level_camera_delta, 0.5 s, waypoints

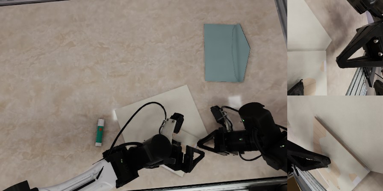R 162 708 29, -79 62 -5, 62 78 -13, 0. L 120 698 11, 83 55 11, 56 -77 -31, 92. Camera 752, -2 97 25, 100 2 0

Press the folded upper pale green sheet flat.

R500500500500500500500 L496479495497500504501
